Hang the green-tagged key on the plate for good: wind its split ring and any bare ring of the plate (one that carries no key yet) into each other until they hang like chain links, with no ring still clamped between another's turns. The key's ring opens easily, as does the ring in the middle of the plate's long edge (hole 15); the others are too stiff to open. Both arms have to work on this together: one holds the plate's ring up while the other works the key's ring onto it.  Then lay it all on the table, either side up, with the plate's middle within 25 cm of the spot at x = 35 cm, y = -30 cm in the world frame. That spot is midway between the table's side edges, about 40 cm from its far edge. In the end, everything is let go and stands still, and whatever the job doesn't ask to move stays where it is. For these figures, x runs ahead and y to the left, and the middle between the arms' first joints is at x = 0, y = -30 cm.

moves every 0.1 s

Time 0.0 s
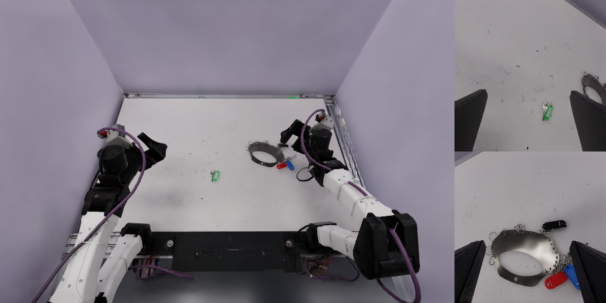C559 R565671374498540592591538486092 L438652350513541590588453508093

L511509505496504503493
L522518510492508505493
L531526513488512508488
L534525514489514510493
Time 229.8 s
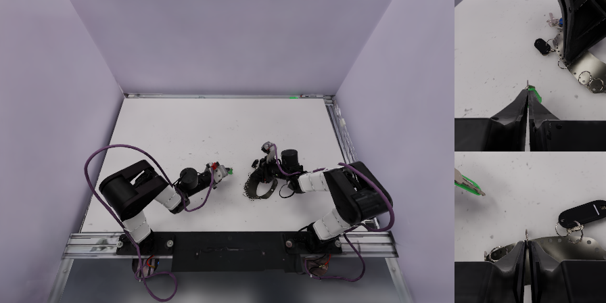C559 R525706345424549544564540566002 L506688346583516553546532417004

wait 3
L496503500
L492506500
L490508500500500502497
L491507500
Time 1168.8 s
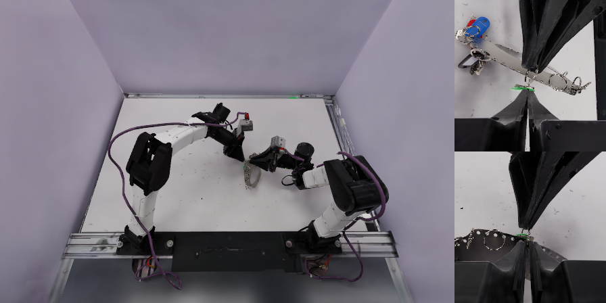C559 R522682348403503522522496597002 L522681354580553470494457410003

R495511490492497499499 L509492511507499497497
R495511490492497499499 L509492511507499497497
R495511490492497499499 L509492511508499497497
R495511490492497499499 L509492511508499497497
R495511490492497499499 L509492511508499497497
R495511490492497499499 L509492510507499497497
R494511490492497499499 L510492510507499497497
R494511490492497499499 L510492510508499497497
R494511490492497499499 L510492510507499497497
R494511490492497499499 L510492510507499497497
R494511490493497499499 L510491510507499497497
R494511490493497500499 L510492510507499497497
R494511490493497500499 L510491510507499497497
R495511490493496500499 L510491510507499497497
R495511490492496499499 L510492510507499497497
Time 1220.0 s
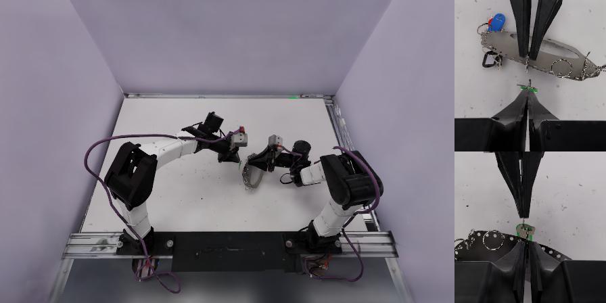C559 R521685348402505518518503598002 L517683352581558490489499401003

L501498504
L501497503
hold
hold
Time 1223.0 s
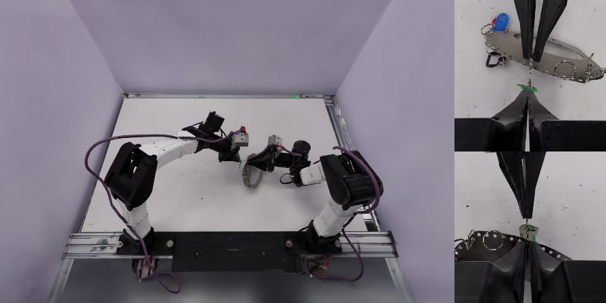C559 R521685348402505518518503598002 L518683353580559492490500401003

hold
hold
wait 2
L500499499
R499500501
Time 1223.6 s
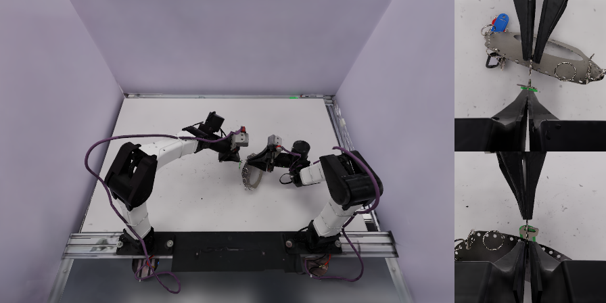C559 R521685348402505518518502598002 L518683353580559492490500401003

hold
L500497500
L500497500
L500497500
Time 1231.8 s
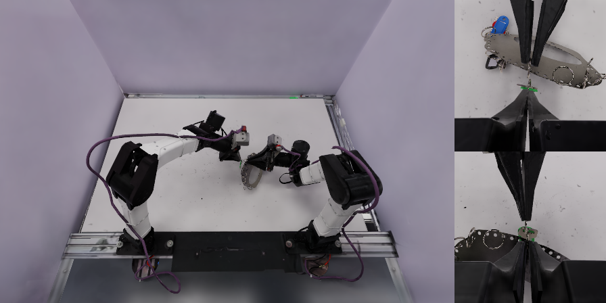C559 R521685349402505519519502598002 L518682354580559491489500401003

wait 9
R501500500
hold
L500499502
hold
hold
hold
hold
hold
hold
L500501501
hold
hold
hold
hold
hold
hold
R498500499 L501501500
R498500499 L502501500
R498500499 L502501500
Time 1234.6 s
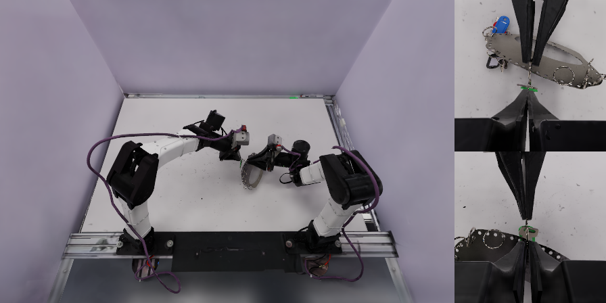C559 R521685349402505519519502598002 L518682354580559491489500401003

R498500499
R498500499
R498500499
R498500499
R498500499
R498500499
R498500499
R498500499
R498500499
R498500499
R499500499
R499500499
R500499498 L499500501
R501499498 L497500501
L498500501
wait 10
R501500498
hold
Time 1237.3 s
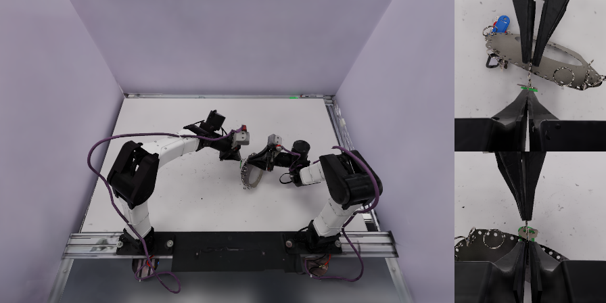C559 R521685350402505520520502598002 L519682354580559491489500401003

hold
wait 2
R501500499
R502500499
hold
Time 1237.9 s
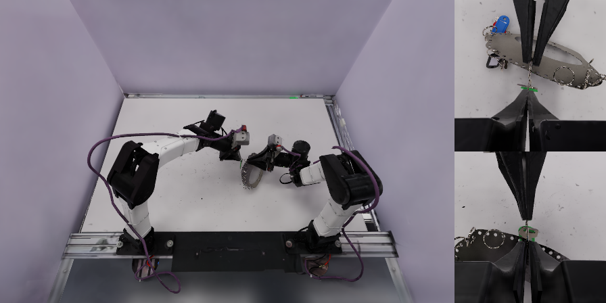C559 R521685348402505518518502598002 L519682355580559492489501401003

hold
R502501507499503499499 L498501495497500500498
R503502514499508499499 L496503490494501501498
R503503516499509499499 L496504489493501501498
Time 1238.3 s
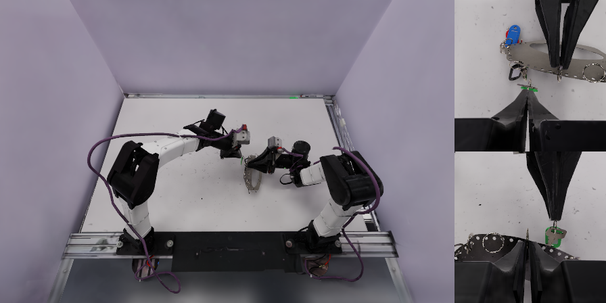C559 R521685345401504511511503599002 L519682357581558495490506401003

R503502516500509499499 L496503489493501501498
R503502515501508499499 L496503490494501501498
R502501513501507499499 L497502491494501500498
R502501510501505499499 L498501493496501500498
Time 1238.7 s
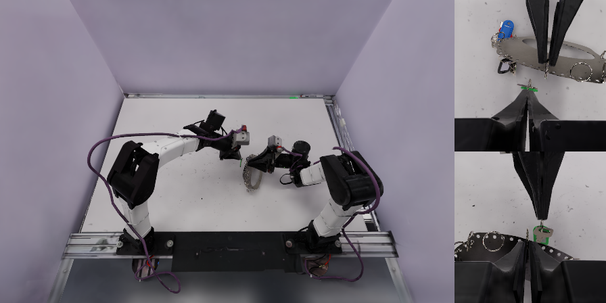C559 R521685347401505516516503599002 L518683355580559492489502401003

R501500507501503499499 L499500496
R501500504 L500499498
R500500502
hold
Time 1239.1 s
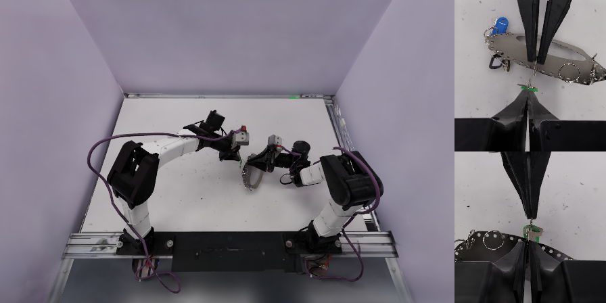C559 R521685348402505518518504598002 L518683354580559491488500401003

hold
hold
hold
hold
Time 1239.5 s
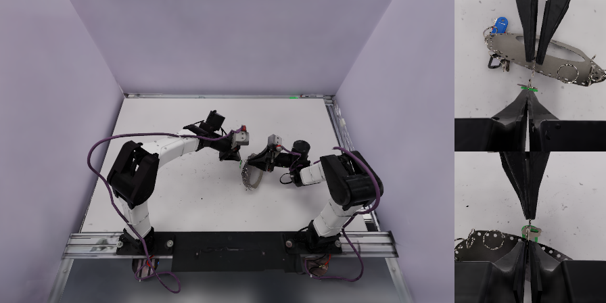C559 R521685348402506518518503598002 L518683354580559491488500401003

hold
hold
L500499501
R499499500 L500499500
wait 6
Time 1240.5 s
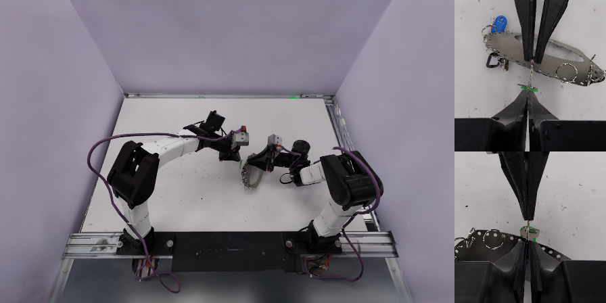C559 R521685349402505518518503598002 L518683354580559490488499401003

L501498501
L501498501
L501498501
hold
hold
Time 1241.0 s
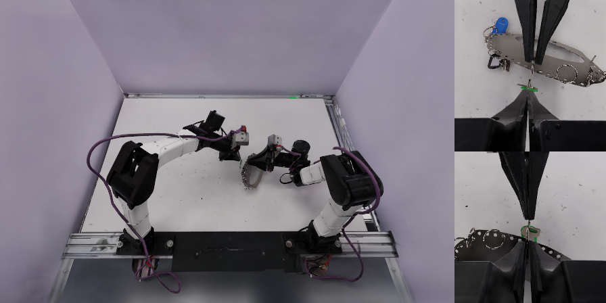C559 R521685349402505518518503598002 L518682354580559491489500401003

hold
hold
hold
L500500499
R499500500
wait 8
R499500500 L500500500
hold
hold
hold
hold
hold
hold
hold
L500500499
R499500500
hold
hold
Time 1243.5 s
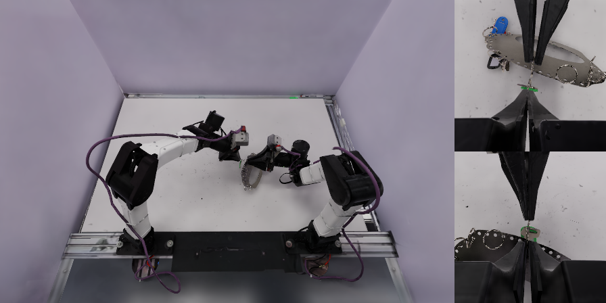C559 R521685349402505518518502598002 L518683354580559491489500401003

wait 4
L500500499
L500500499
hold
hold
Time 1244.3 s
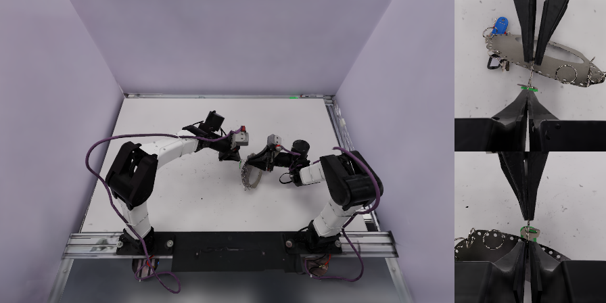C559 R520685349402505518518503598002 L518682354580559491489500401003

hold
hold
hold
L500500499
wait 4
R499501500 L501499500
R498501500 L503500500
L503500500
L503500500
L503499499
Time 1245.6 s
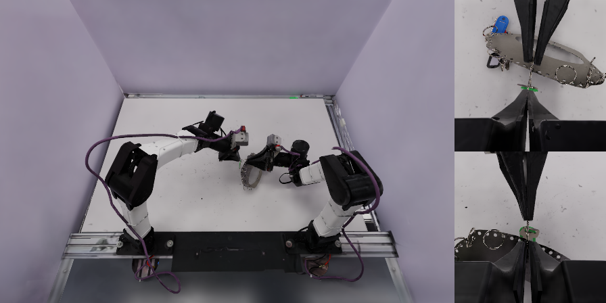C559 R520685349402505518518502598002 L518682354580559492490500401003

L503499499
L503499499
L503499499
L503499499
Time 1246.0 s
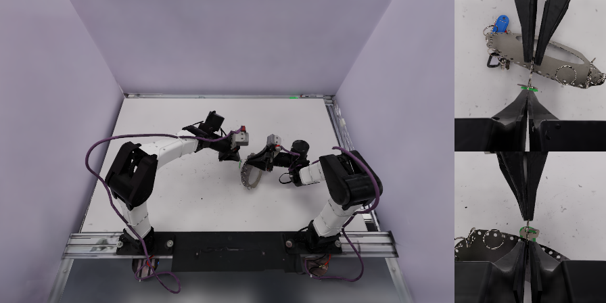C559 R520685349402505518518502598002 L518683354580560492490500400003

L503499499
L503499499
L503499499
L503499499
L503499499
L503499499
L503498499
R498500500 L504498499
L504498499
L504498499
L504498499
L504498499
L504498499
L504498499
L503498499
L503498499
L503498499
L503498499
L503498499
L503498499
L503498499
L504497498
R498500500 L505497498
L505497498
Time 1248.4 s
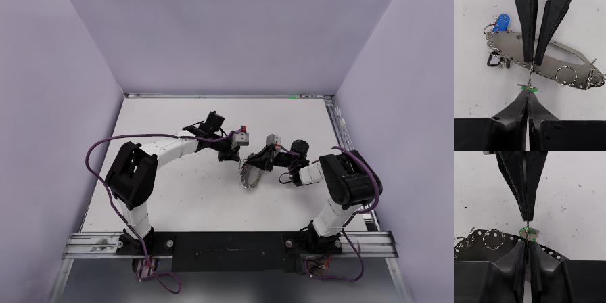C559 R520685349402505518518503598002 L518683354580560493491500400003

L505497498
L505497498
L505497498
L505497498
L505497498
L505497498
L505497498
L505497498
L505497498
L505497498
L505497498
L505497498
L505496497
R499501500 L505495497
L505495497
L505495497
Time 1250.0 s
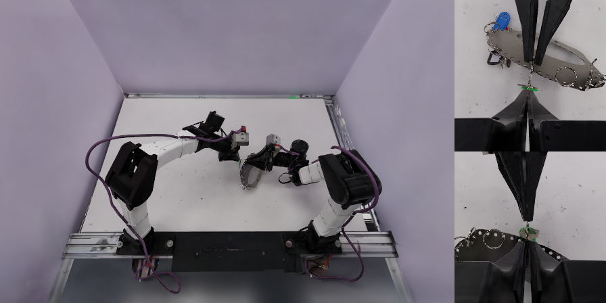C559 R520685349402506518518503598002 L517683354579561493492500400003

L505495496
L506494496500502498498
L505494496500502498498
L505495496500502498498
L506494496500502497498
L506494496500502497498
L505494496500502497498
L505494496500502497498
L506494496500502497498
L505494496500502497498
L506494496500502497498
L505494496501502497498
R500501500 L505493495501502497498
L505493495501502497498
L505493495501502497498
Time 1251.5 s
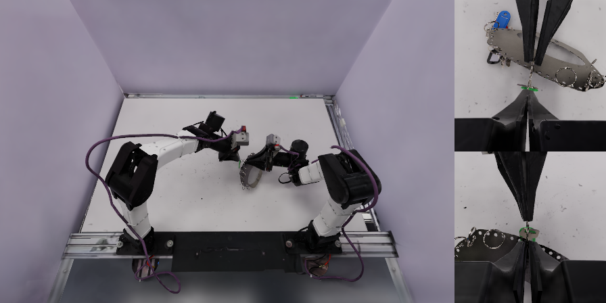C559 R520686349402506518518503598002 L517683354579561494492499400003

L505493495501503497498
L505493495501503497498
L505493495501503497498
L505492495501503497498
L505492495501503497498
L505493495501503497498
L506492495501503497498
L506492495501503497498
L505492495501503497498
L505492495501503497498
L505492495501503497498
R500502500 L505492494501503497498
R500502500 L505491494501503497498
R500502500 L505491494501503497498
L505491493500503497498
